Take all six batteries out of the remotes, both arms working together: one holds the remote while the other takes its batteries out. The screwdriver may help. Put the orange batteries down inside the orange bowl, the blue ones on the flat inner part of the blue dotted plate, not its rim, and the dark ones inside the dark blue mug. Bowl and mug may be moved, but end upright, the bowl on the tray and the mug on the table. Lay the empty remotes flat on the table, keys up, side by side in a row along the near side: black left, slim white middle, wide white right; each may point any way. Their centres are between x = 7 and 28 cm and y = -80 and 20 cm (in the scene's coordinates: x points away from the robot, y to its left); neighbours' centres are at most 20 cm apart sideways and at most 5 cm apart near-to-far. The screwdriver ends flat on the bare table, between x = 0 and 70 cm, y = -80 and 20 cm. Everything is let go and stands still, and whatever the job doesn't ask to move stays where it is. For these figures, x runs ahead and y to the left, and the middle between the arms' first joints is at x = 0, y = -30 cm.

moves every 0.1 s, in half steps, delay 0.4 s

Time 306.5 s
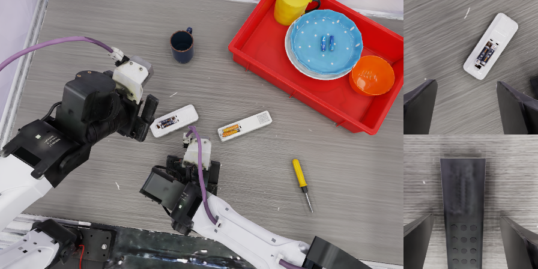C577 R498686263503588548599502490070 L468652299535571561586501449063

R506488497
R506472497
R506454497
R504438497
R498424499
R486412504502498508500
R476406510505498512500
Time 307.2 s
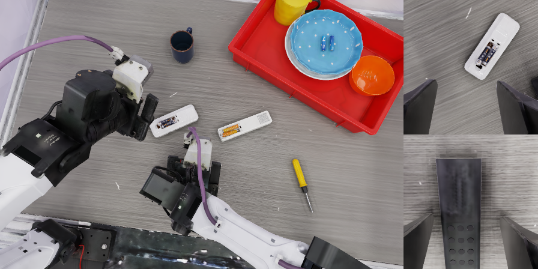C577 R500686263505588548599501489070 L468652299535571561586501450063

R475418514506498515500
R475426512506498515500
R478432511506498515500
R476432510506498515500
R472426514507498517500
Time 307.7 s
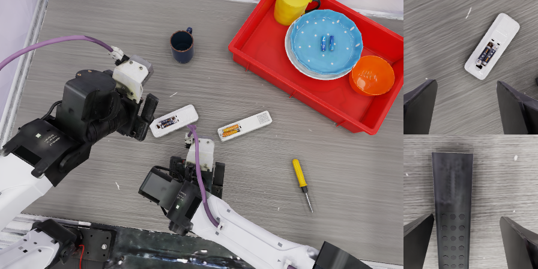C577 R502680261511589545599494489070 L468652299535571561586501450063

R470424513508498518500
R472426514507498517500
R473432513507498517500
R473438513507498517500
R474444511507498517500
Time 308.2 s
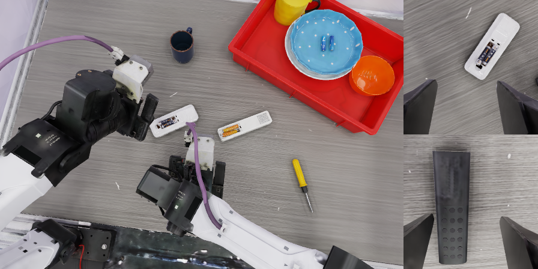C577 R503677261512589544599493489070 L468652299535571561586501450063

R474446511507498517500
R473446513508498518500
R470446513508498518500
R471450512507498517500
R480468507505498512500
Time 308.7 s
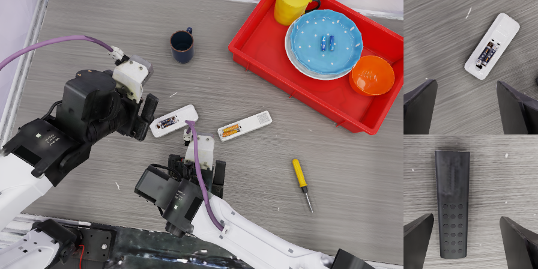C577 R503675261512589544599492489070 L468652299535571561586501450063

R492492502
R502510496
R502512496
R502512496
R502512496
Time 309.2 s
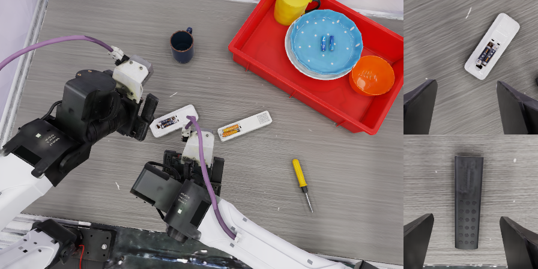C577 R500667263505588548599501489070 L468652299535571561586501450063

R502512496
R502512496
R501512498
R501512498
R503510499
R501510498
R503508499
R501504498
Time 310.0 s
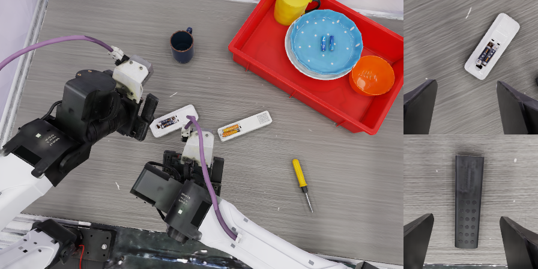C577 R499667263504588548599501489070 L468652299535571561586501450063

hold
hold
hold
R512498516493514505500
R522498530485528510500
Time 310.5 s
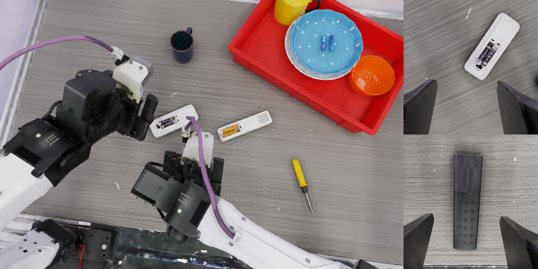C577 R500668263505588547599500490070 L468652299535571561586501450063

R532496542481538515500
R537492549477546517500
R529486547478546520500
R522482544477546522500
R520484538478544520500 L527514496505510496500
R520484534478542520500 L554528493509520491500
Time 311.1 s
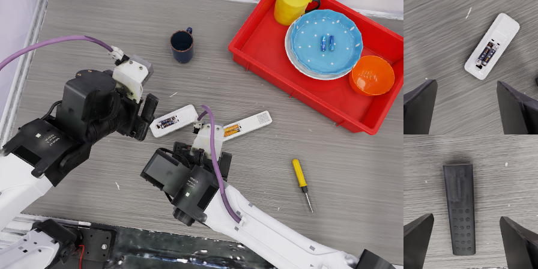C577 R504670267508591541598502478070 L468652299535571561586501450063

R516484525482534517500 L564534491511524488500
R517484523483534516500 L578546485511532488500
R515482526483534516500 L586544488513536484500
R514484525483532514500 L582534492515534485500
R516484529483534516500 L587534490517536484500
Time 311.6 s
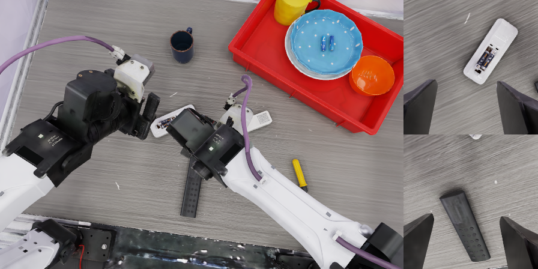C577 R510670276507596528587508452070 L471653300537569562585500448063

R519484528481534515500 L590534489518538483500
R514482524483530514500 L584528488518536483500
R517482527483532516500 L585532485518538483500
R518482526483534516500 L590528485521538482500
R514482524483532514500 L583524486521536482500
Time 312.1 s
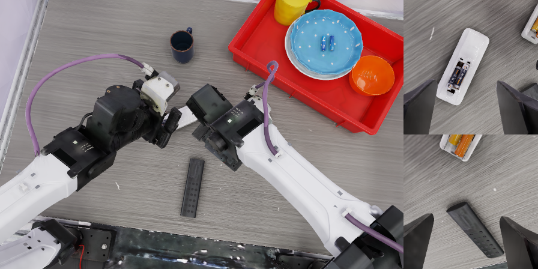C577 R515669281504598517576508436070 L484661299552563558576497435063

R517482527481534515500 L586528483521538482500
R516482525481532515500 L580524482521536482500
R514482524482532513500 L579518484521536482500
R510482515485524510500 L558510481518528487500
R507482508488520509500 L548504483516526488500
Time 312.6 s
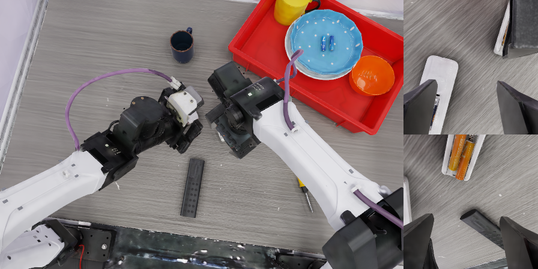C577 R519669288499600508562507422070 L498669297567554551563495423063

R503482506489518508500 L544500483516524488500
R505482507491518509500 L542508482515524490500
R508482511492518507500 L538512480513522493500
R507484508492516507500 L536506481511520492500
R503484506492514507500 L532498483511518492500
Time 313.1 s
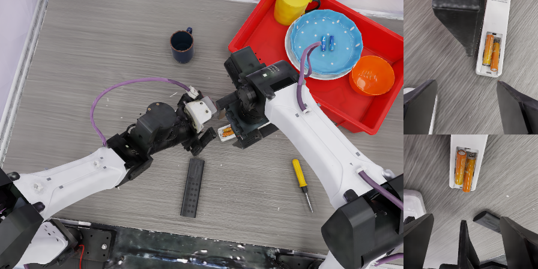C577 R522669292494600501550504413070 L509674297577545545552496415063

R502484508492512507500 L531496485511518492500
R503484506493512505500 L531498485511516492500
R503482506493512505500 L533498486513516493500
R503482504494510503500 L527494487510514494500
R499482502494508503500 L522488489509514496500
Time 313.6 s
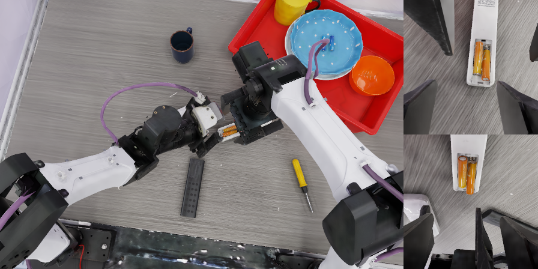C577 R523669294491600499543503410070 L513677296581542541546497411063

R500484500496506503500 L518484492509512496500
R499484497496506503500 L517482493509510496500
R499486497496506503500 L515486494509510496500
R499486497496506503500 L514486491508508498500
R500486500 L513488493508508498500
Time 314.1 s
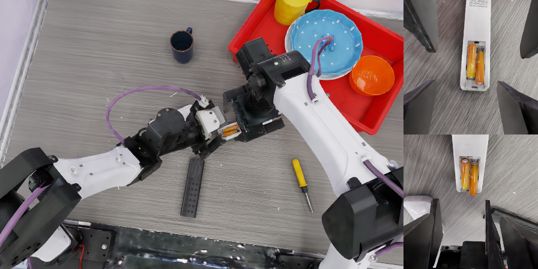C577 R524669295490599497540501408070 L515679295583540538543497410063

R500488500 L510492494505506498500
R500492500 L506494497
L502496501
hold
hold
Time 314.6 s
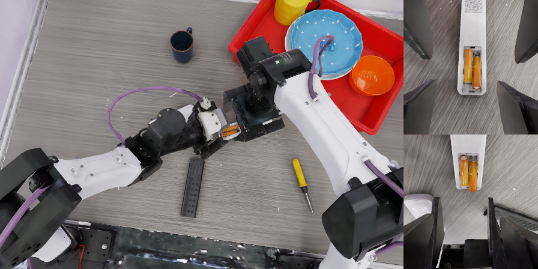C577 R524667295489599496538501407070 L517678294585538537540500408063

hold
R499498502502498501460
R499500502502498501460
R499498502502498501468
R499500502502498501495
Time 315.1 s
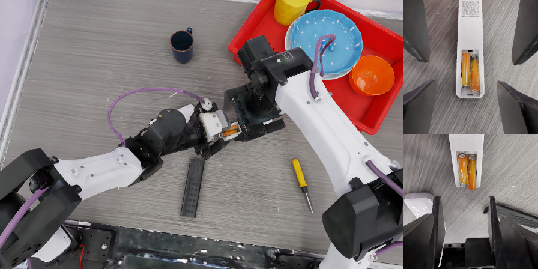C577 R524667295489599495537500407070 L518677294586537536538501408063

hold
hold
hold
hold
hold
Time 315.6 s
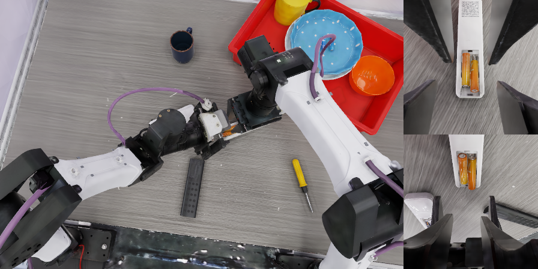C577 R524667295489599495537500407029 L518677294586537536538501408063

hold
hold
hold
hold
hold
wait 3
